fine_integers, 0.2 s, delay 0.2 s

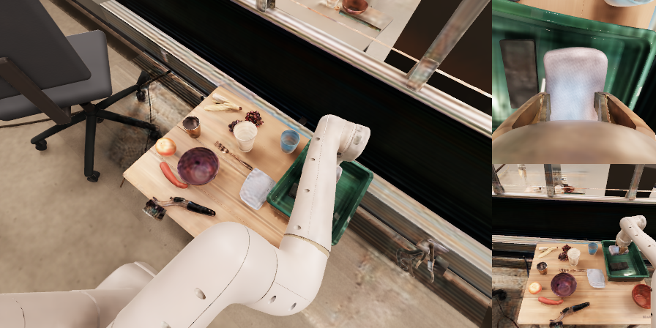R 776 -230 125, 18 4 -98, 96 21 19, 68. Camera 331 -265 876, 35 29 -89, 64 -77 0
77559,-22973,12521,18902,23450,2189,6817

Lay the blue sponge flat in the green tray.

79622,-22201,7692,18776,23732,2050,2836
